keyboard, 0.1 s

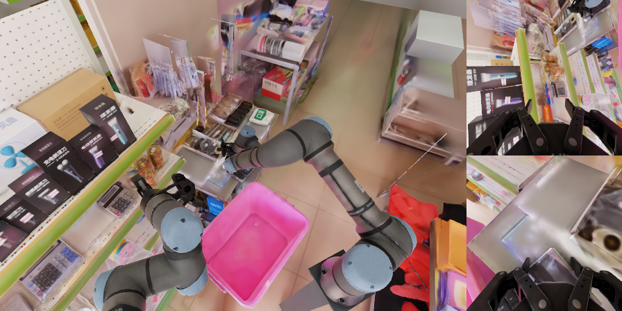R -40 1162 818, -37 93 -5, -15 0 99, 88. L -270 623 347, -57 57 60, 39 82 -41, 76. Camera 1186, 0 79 61, 100 0 0

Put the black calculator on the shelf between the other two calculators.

R> d5 w4 x1 L> d1 r3 s1 e1 x1
